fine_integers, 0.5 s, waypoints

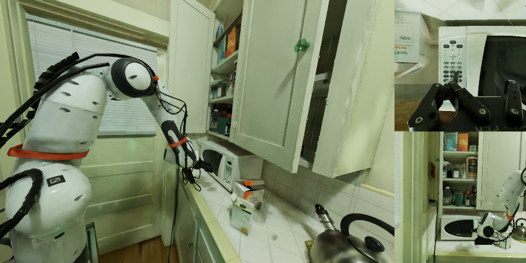R 673 7 158, 87 -35 -36, 37 93 -1, 70. Camera 59 -418 496, 71 69 -13, 70 -71 7
67263,723,15765,3600,19104,-2634,7028

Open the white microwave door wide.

67702,1118,14680,3449,19306,-2344,7017
